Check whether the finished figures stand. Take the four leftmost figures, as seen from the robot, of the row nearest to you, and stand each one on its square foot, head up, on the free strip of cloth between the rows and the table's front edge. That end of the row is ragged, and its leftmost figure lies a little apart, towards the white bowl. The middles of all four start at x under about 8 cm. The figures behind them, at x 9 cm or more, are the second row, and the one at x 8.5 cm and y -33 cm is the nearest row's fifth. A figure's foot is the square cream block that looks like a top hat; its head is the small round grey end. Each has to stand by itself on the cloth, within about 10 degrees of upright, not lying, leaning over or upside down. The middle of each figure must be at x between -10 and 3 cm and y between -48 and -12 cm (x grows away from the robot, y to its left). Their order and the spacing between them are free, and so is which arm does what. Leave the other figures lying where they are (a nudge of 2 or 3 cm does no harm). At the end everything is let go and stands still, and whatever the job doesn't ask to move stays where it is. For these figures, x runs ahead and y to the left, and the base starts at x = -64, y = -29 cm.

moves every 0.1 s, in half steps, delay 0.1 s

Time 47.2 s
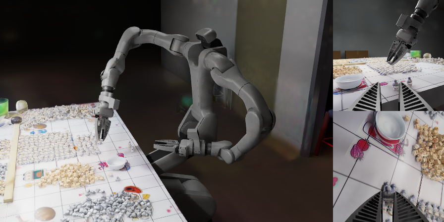C520 R417690646488582444429454447020e455586766 L487689635401499515515500599032e590633572 E500530

R516510522458536488500e572576594
R518510523456536487500
R518508523455536489500
R525514527458534488500
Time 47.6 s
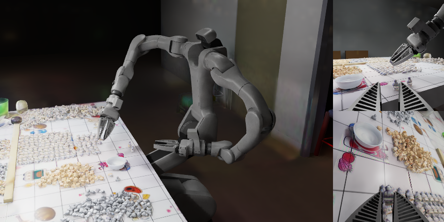C520 R418690648476562425416448483020e468599783 L487689635401499515515500599032e590633572 E500530

R528514529458534488500
R534512531458534488500
R540514531458532486500
R549516531460532487500
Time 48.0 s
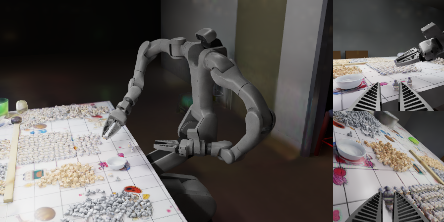C520 R422689652460539417414454520020e480608791 L487689635401499515515500599032e590633572 E500530

R552518534460532488500
R564518534460530487500
R574522538462528487500
R576520536466524488500
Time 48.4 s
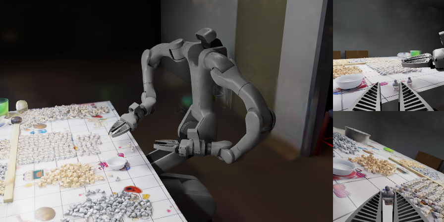C520 R431689660440514421421472555020e486619791 L487689635401499515515500599032e590633572 E500530

R574518531468522489500
R561516525474518489500
R556524523480514489500
R552536528482516490500e606570511
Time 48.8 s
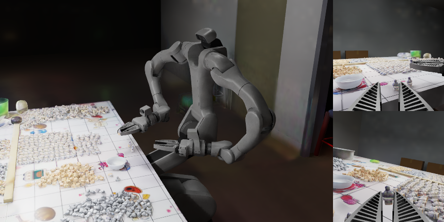C520 R439688664431502427428486568020e492631789 L487689635401499515515500599032e590633572 E500530

R555546531483516488500e615572503
R556566523486512487500
R546574513487510487500
R520548503491508495500e557546475
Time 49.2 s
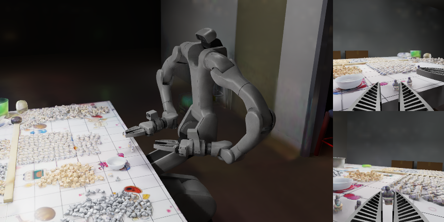C520 R445694668424496435435498576020e509643789 L487689635401499515515500599032e590633572 E500530

R515534501e545528486
R513524500
R509516499
R504508499
